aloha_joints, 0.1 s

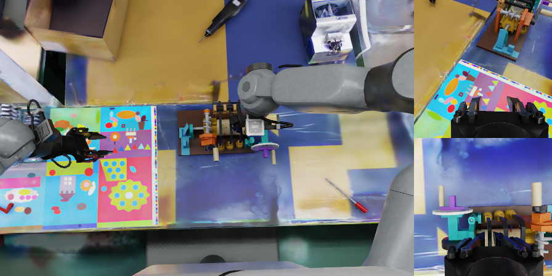R joints 43 70 -113 95 -5 18 -39, 432 -89 116, 0 3 -100, -1 100 3, 17. L joints 129 18 -57 -98 -55 6 31, 393 302 147, 20 -52 -83, -90 -43 5, 49. Camera 136 23 1135, 26 -1 -96, -3 -100 0
[2.256, 0.313, -0.999, -1.707, -0.964, 0.106, 0.543, 0.54, 0.754, 1.224, -1.975, 1.653, -0.093, 0.312, -0.684, 0.19]

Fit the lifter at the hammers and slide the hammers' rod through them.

[2.236, 0.337, -0.995, -1.636, -0.990, 0.169, 0.589, 0.55, 0.795, 1.195, -1.972, 1.691, -0.066, 0.296, -0.699, 0.37]
